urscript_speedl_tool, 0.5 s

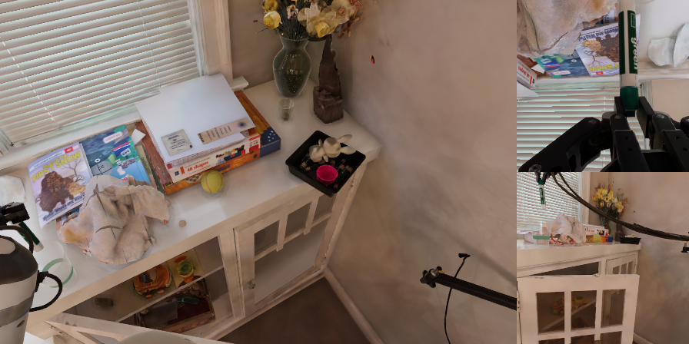R -444 503 309, -25 66 71, -93 3 -36, 19. Camera 1153, 1 78 62, 100 -1 0

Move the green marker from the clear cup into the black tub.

speedl(in_tool([0.035, -0.296, 0.019, 0.17, 0.42, -0.57]), a=5)
rq_move(255)
